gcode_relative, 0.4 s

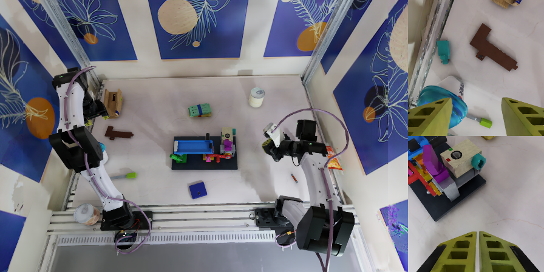R 252 -254 144, 49 52 -70, 73 -68 0, 0. L 376 437 178, 7 9 -99, 47 -88 -5, 49. Camera -169 -15 949, 51 1 -86, -2 -100 -2

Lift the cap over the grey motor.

T2 G91 G1 X11.6 Y18.6 Z-41.3 A-0.3 B-0.1 C1.3 S49.7
